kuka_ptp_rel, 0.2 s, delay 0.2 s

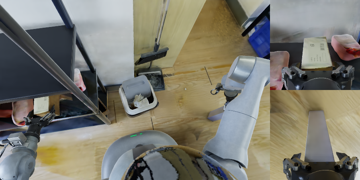R joints -133 -55 7 77 86 -20 -33, 243 -667 250, -40 -34 -85, 70 -72 -4, 97. L joints 151 -39 -106 -133 -82 18 -5, 392 450 529, 87 0 -49, 0 -100 0, 92. Camera 122 32 1252, 36 -7 -93, -19 -98 0

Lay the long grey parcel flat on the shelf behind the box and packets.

R: PTP_REL {A1 -0.09, A2 -0.32, A3 -0.01, A4 0.23, A5 0.10, A6 -0.10, A7 0.59}
R: GRIP(56.7)
L: PTP_REL {A1 -0.25, A2 -0.73, A3 -2.61, A4 -0.54, A5 -1.64, A6 2.41, A7 0.35}
L: GRIP(94.1)
